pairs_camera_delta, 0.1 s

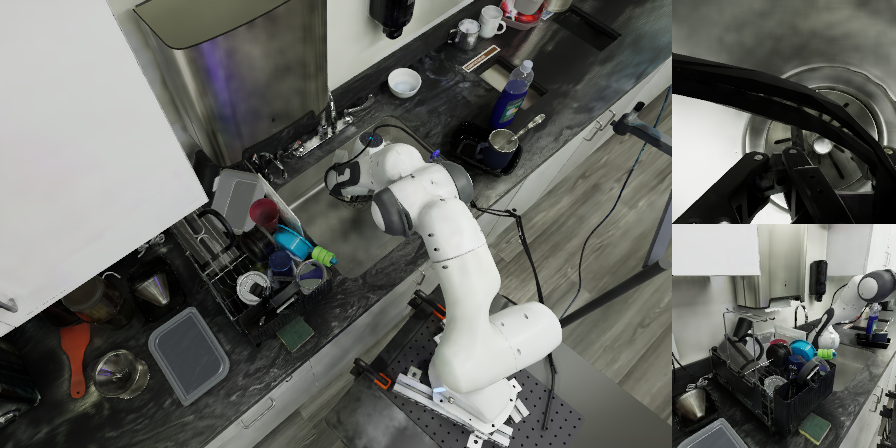R 68 -99 1615, -10 42 90, 27 -86 43, 35. Camera 1251, -1 -45 -89

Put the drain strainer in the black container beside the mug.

position x=+5 y=+6 z=+9 rotation rx=-0.3 ry=+1.1 rz=+0.7 grip=-1
